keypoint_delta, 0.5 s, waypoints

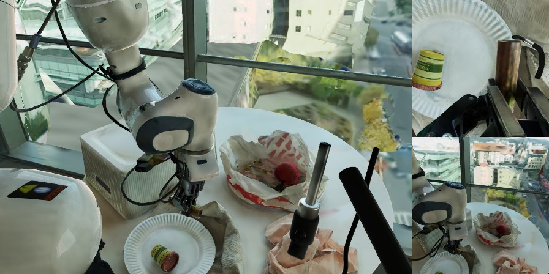R -43 597 613, -9 99 7, 47 -2 88, 27. Camera 714, 0 53 85, 100 0 0

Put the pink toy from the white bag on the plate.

R480564465510498526486499478
